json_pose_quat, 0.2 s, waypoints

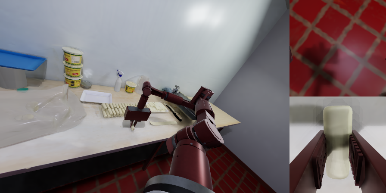R 361 -562 36, 4 -4 -100, -72 -69 0, 18. L 460 419 -392, 49 2 -87, 2 -100 -1, 92. Base. Head -64 40. Camera 199 -44 555, 26 -86 -44, -84 -42 33
{"right": {"position": [0.361, -0.562, 0.036], "rotation": [0.012, 0.920, -0.391, 0.026], "gripper": 0.018}, "left": {"position": [0.460, 0.419, -0.392], "rotation": [0.008, -0.967, -0.006, -0.256], "gripper": 0.092}, "base": [0.000, 0.000, 0.000], "head": [-1.110, 0.699]}

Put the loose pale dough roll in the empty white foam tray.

{"right": {"position": [0.360, -0.562, 0.046], "rotation": [0.012, 0.920, -0.391, 0.027], "gripper": 0.016}, "left": {"rotation": [0.008, -0.967, -0.007, -0.256], "gripper": 0.091}, "head": [-1.108, 0.697]}
